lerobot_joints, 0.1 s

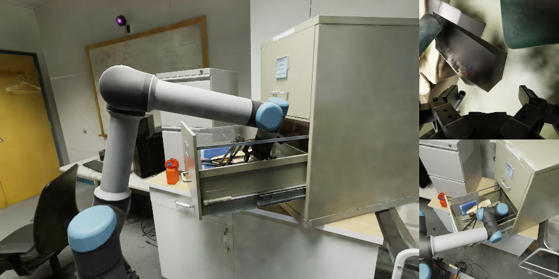R joints -228 -73 88 -94 -69 -33, 540 -263 237, 14 36 -92, -25 -89 -39, 85. Camera -228 -553 563, 81 53 -23, 54 -84 -6
{"j1.pos": -227.7, "j2.pos": -73.1, "j3.pos": 87.8, "j4.pos": -94.0, "j5.pos": -69.2, "j6.pos": -33.4, "grip.pos": 100}

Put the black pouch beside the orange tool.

{"j1.pos": -227.0, "j2.pos": -74.1, "j3.pos": 91.2, "j4.pos": -98.7, "j5.pos": -68.5, "j6.pos": -31.2, "grip.pos": 100}
